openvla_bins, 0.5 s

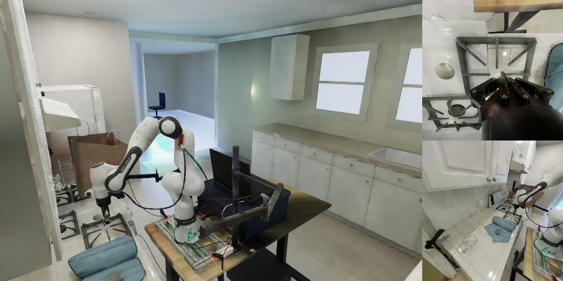R -581 458 1364, 3 96 27, 55 21 -81, 0. Camera 887, 0 -96 -28

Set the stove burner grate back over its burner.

128 128 128 127 127 128 0
